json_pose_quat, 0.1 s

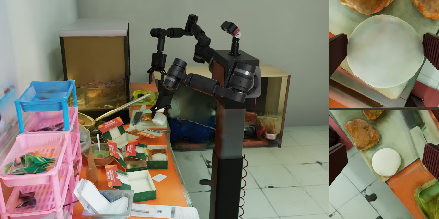R 344 -453 229, 16 19 -97, 79 -61 1, 83. L 343 -256 64, 22 -42 -88, -89 -46 0, 82. Camera 508 1778 859, -10 -93 -34, -99 10 0
{"right": {"position": [0.344, -0.453, 0.229], "rotation": [0.052, -0.891, -0.437, -0.113], "gripper": 0.083}, "left": {"position": [0.343, -0.256, 0.064], "rotation": [0.126, 0.829, -0.502, 0.212], "gripper": 0.082}}

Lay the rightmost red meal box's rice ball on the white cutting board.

{"right": {"position": [0.344, -0.454, 0.229], "gripper": 0.086}, "left": {"position": [0.342, -0.255, 0.062], "rotation": [0.121, 0.828, -0.505, 0.210], "gripper": 0.078}}
